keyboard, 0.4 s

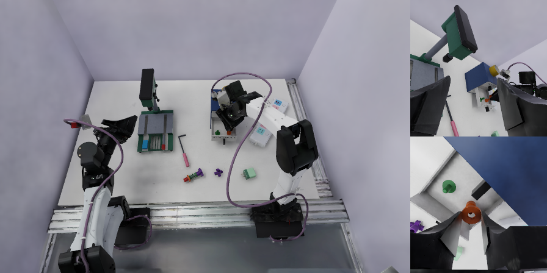R 114 841 553, -29 90 32, 72 -1 69, 31. L -273 678 464, 22 -11 97, 61 -77 -22, 76. Camera 954, 1 86 51, 100 -1 0

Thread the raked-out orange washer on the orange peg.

R> f12 x31
